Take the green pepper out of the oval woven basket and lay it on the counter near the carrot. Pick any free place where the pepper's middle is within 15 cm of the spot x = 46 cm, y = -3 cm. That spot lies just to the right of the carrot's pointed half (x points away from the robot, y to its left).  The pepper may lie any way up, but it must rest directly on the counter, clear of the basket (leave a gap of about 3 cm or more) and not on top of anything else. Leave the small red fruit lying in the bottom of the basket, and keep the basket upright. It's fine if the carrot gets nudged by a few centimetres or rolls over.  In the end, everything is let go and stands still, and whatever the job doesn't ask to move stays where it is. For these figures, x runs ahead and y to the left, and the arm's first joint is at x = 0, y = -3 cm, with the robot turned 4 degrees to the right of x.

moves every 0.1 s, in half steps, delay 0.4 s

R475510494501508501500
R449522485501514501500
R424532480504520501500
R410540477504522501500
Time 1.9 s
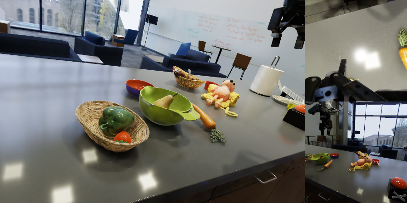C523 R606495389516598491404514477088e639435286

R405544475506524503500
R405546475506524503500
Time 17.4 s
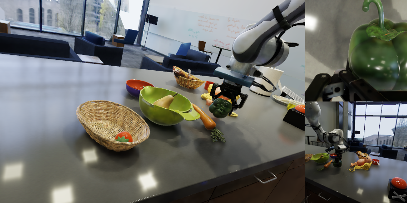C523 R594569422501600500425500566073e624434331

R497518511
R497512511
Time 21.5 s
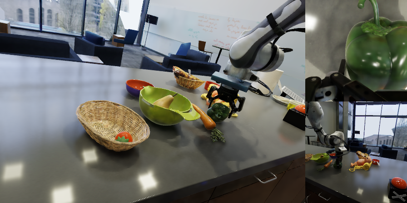C523 R594573423501600500424501565088e623436335

R497334497
R497382497
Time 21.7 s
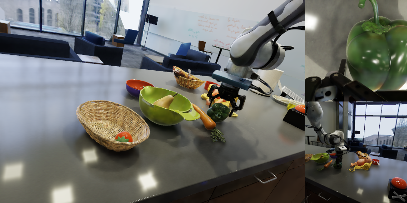C523 R594570424501600500424501565088e623435333

R497434497
R499482499
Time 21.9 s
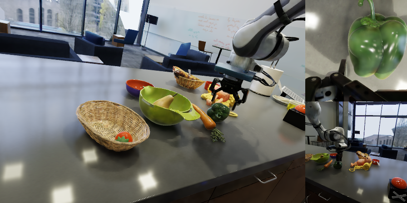C523 R594561424502600499424502564088e624434328

R499506501
R497514503
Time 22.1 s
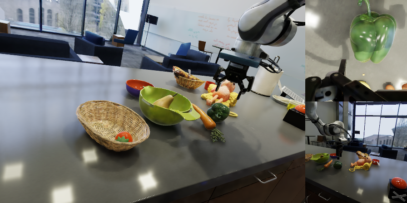C523 R594548424502600500424502564088e625432321

R497512503
R496508504
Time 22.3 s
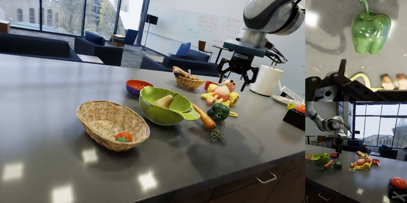C523 R594541423502600501423501564088e626432316

R494504506
R494500506
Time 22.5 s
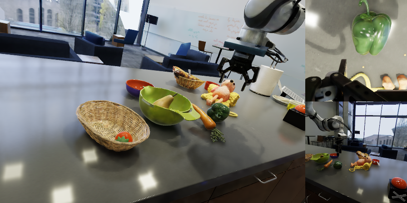C523 R594542423502600501424501564088e626432316

R496496507
R496496507
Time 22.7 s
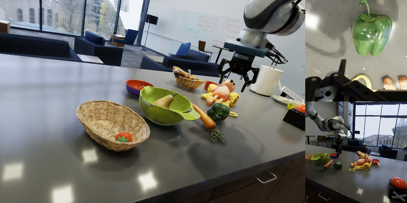C523 R594543423501600500424501565088e626432317

R496496507
R496500504
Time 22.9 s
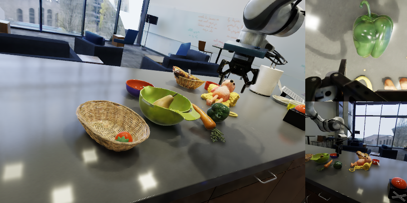C523 R594543423501600499424502565088e626432318

hold
hold
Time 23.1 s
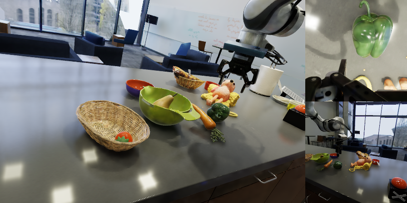C523 R594543423501600499424501565088e626432318

hold
hold
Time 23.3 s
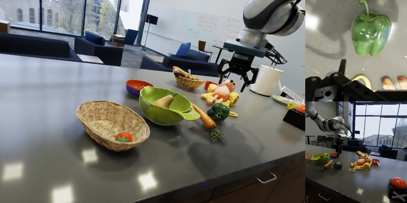C523 R594543424501600500424501565088e626432318

hold
hold
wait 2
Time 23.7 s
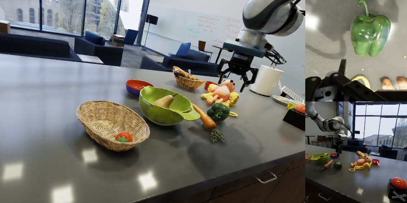C523 R593543424501600499424501565088e625432318

hold
hold
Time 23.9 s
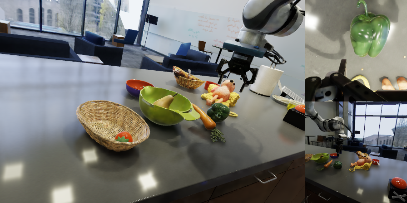C523 R593543424501600500424501565088e625432318

hold
hold
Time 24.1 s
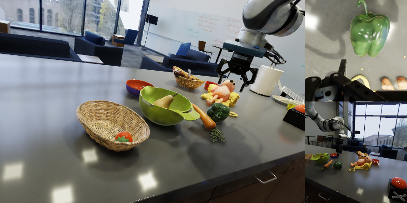C523 R593543424501600500424501565088e626432318

hold
hold
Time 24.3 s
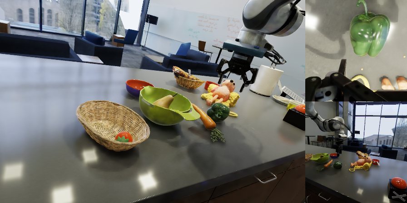C523 R593543424501600500424501565088e626432318

hold
hold
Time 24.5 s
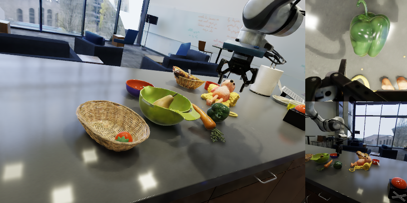C523 R593543424501600500424501565088e626432318

hold
hold
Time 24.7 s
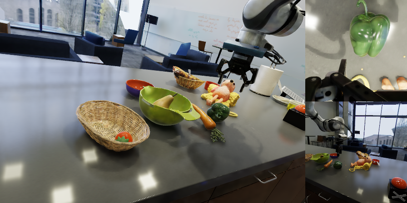C523 R593543424501600500424501565088e626432318

done
